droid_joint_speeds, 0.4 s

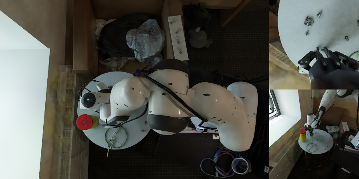R joints 4 49 6 -110 -11 158 -44, 584 105 -68, 0 0 -100, -87 50 0, 30. Camera 370 111 1011, 4 -15 -99, -96 -29 0

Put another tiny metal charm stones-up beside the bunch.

[-0.01, -0.05, 0.00, -0.02, 0.02, -0.03, 0.02, 1.00]
